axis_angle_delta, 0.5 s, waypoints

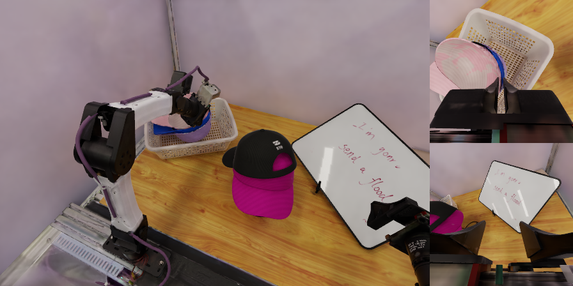R 262 -278 236, 98 6 -21, 0 -96 -29, 85. L 458 320 147, 69 -20 -70, -44 -88 -19, 8. Camera -121 -4 732, 62 28 -73, 41 -91 -1

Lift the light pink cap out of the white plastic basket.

right position: 0.0 0.0 0.0; rotation: 0.02 -0.71 -0.70 0.1
left position: -0.9 -0.8 8.1; rotation: 0.06 0.79 0.61 0.4; gripper: 0.0
